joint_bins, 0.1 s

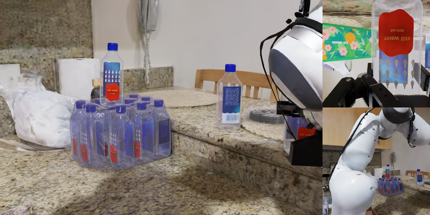R joints -3 20 -21 -118 111 118 -134, 706 -119 212, 83 50 -25, -51 86 0, 63. Camera -44 -345 370, 75 63 -21, 64 -77 0

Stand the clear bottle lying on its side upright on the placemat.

128 129 128 128 128 128 127 69
